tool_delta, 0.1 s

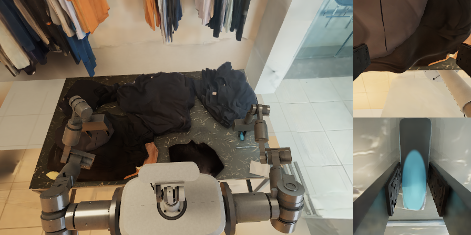R 441 1366 776, 1 100 0, 100 -1 3, 27. L -464 1076 620, 2 100 3, 100 -2 5, 94. Camera 1387, -2 83 56, 100 2 0

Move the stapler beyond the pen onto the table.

R499500500500501500517 L501501498
